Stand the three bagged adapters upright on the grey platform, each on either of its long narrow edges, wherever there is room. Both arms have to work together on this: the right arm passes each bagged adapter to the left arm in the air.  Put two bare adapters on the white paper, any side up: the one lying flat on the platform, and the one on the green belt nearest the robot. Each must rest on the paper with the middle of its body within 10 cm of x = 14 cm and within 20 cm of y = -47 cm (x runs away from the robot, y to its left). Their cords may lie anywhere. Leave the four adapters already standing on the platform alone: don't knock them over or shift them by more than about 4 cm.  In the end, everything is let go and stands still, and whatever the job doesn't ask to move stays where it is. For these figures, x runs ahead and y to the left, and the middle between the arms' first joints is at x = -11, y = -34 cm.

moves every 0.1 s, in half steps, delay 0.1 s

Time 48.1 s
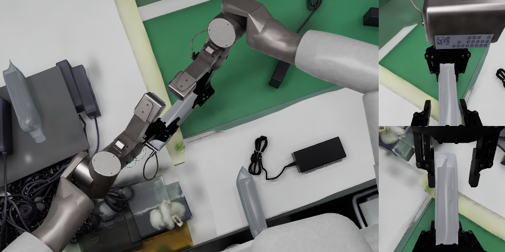C577 R500787332468587462423500564032e584699318 L490775320550562560577500436047e417705215

hold
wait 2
R500478500
R500454500
R499438502
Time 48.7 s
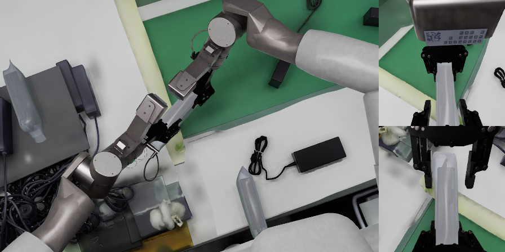C577 R500784331468587461423500564032e585697318 L490775320551562560577500436047e417704215

R501436503
R501462503
R499486502
hold
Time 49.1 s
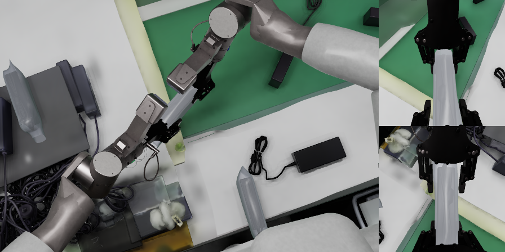C577 R499776332468587462423500564032e586693317 L490775320551562560576500436048e417704215

hold
L500500500500500500460
L500500500500500500460
L500500500500500500464
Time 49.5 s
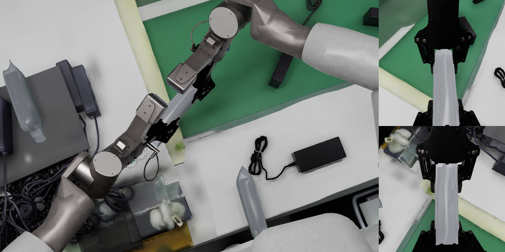C577 R499776332468587462423500564032e586693317 L490775320551562560576500436032e417704215

L500500500500500500469
L500500500500500500469
L500500500500500500469
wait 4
R502500501500500500523
R502500501500500500523
